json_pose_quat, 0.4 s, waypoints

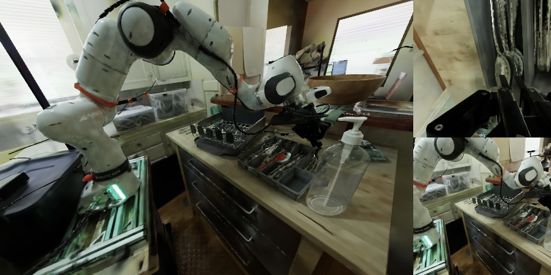R 757 -288 94, 32 -35 -88, 3 93 -36, 10. Camera 215 -554 383, 30 85 -43, 92 -38 -11
{"arm": {"position": [0.757, -0.288, 0.094], "rotation": [0.161, -0.015, 0.970, -0.181], "gripper": 0.010}}

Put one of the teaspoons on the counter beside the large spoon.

{"arm": {"position": [0.766, -0.289, 0.083], "rotation": [0.171, -0.026, 0.970, -0.172]}}
